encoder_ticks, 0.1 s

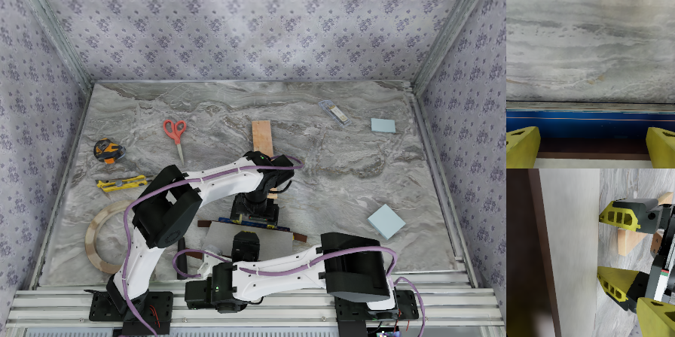R joints 90 113 77 -65 47 14, 119 16 93, 73 -13 -67, 66 -9 74, 65. L joints -53 123 91 -65 6 -43, 217 -2 32, -16 3 -99, -15 -99 -1, 70. Camera -144 3 971, 49 0 -87, 0 -100 0
3070,3330,2921,1308,2585,2206,65,1441,3451,3086,1313,2121,1563,70

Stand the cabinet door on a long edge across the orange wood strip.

3071,3328,2917,1316,2582,2205,65,1441,3454,3090,1323,2114,1562,70
